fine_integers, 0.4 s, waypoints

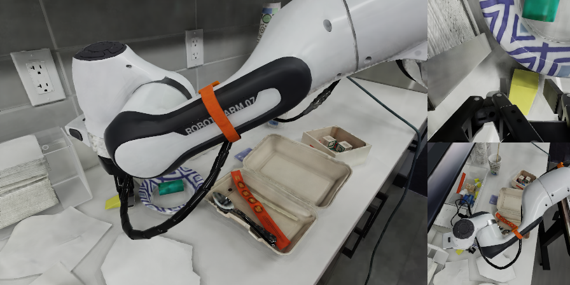R 779 261 23, 20 -8 -98, -80 56 -21, 47. Camera 393 495 431, 45 -71 -54, -84 -54 1
77910,26130,2349,-13873,26449,-2475,4745

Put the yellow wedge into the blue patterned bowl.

78126,26323,1957,-13738,26392,-2229,4698
